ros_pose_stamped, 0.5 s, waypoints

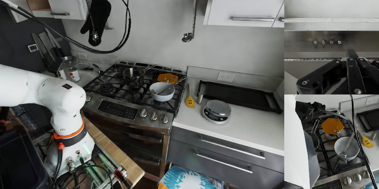R 427 201 790, 93 36 -1, -36 93 0, 0. Camera -77 -520 656, 58 56 -59, 68 -73 -2
pose: {position: {x: 0.4275, y: 0.2010, z: 0.7898}, orientation: {x: -0.130, y: 0.697, z: 0.129, w: 0.693}}
gripper: {position: 0.0003}

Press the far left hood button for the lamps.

pose: {position: {x: 0.4546, y: 0.1998, z: 0.7845}, orientation: {x: -0.131, y: 0.697, z: 0.128, w: 0.693}}
gripper: {position: 0.0000}
